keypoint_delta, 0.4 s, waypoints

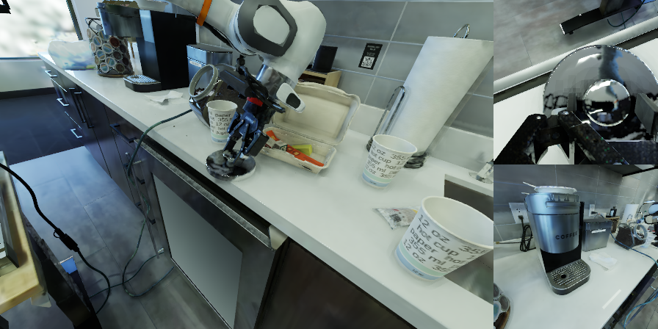R -13 271 434, -42 89 -20, -43 0 90, 63. Camera 302, 5 56 83, 100 -9 0

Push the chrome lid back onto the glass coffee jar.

R498499499498499500498498500
